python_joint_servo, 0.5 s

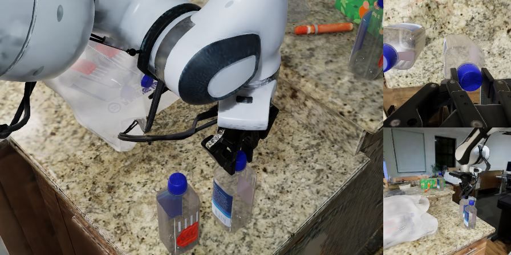R joints -28 -17 22 -143 8 129 91, 439 -42 171, 0 0 -100, 98 -20 0, 31. Camera -20 -320 845, 52 42 -75, 63 -77 0
arm.servo_j([-0.480, -0.292, 0.378, -2.502, 0.135, 2.246, 1.583])
arm.gripper.move(0.031)

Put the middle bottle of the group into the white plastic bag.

arm.servo_j([-0.439, -0.219, 0.271, -2.382, 0.384, 2.142, 1.408])
arm.gripper.move(0.000)
